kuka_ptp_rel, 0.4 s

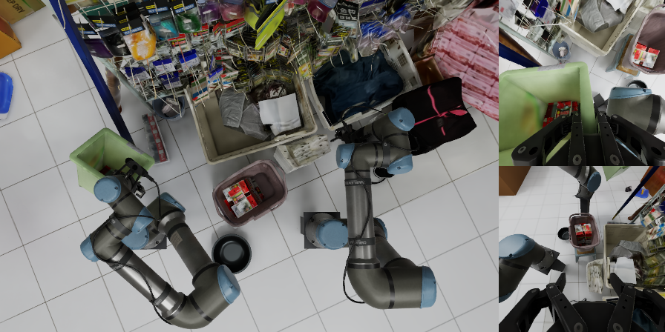R joints -88 -73 -108 -103 117 -115, 308 -386 704, -22 48 -85, 92 39 -2, 88. L joints -48 -33 -125 -106 87 80, 202 363 685, 13 1 -99, -62 -78 -9, 23. Camera 129 -59 2106, 9 0 -100, 0 -100 0

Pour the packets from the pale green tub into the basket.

L: PTP_REL {A1 -33.19, A2 -8.18, A3 9.61, A4 -2.25, A5 5.03, A6 -24.80}
L: GRIP(0.0)
